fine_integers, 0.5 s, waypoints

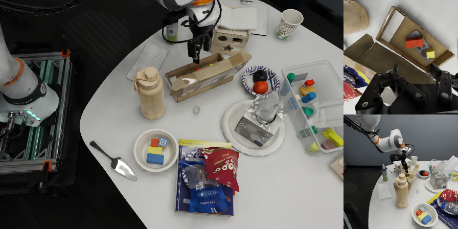R 610 109 160, 10 -24 -97, 56 81 -15, 74. Camera 468 -476 909, 3 43 -90, 100 -6 0
60957,10899,16008,8614,28334,-3049,7371

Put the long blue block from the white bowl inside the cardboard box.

54166,-559,24574,15362,25957,-2746,7354
